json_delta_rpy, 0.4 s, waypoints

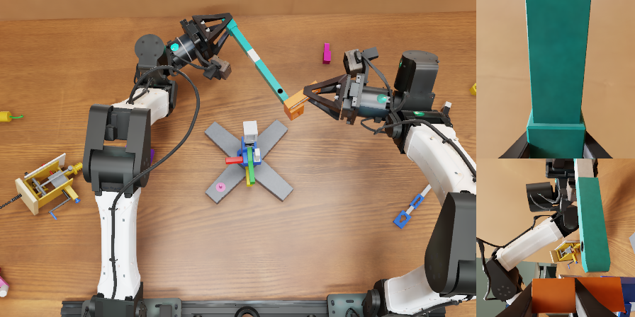R 392 -111 234, 26 96 -14, 13 -18 -98, 23. L 589 45 194, 50 -85 16, 11 -12 -99, 30. Camera 21 36 913, 34 -1 -94, -2 -100 0

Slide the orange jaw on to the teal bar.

{"right": {"position": {"x": 3.6, "y": 0.7, "z": -3.1}, "rotation": {"roll": 0.5, "pitch": 0.2, "yaw": 0.7}, "grip": 0.00}, "left": {"position": {"x": -0.2, "y": 0.7, "z": 0.2}, "rotation": {"roll": -0.1, "pitch": -0.1, "yaw": -0.1}, "grip": 0.00}}
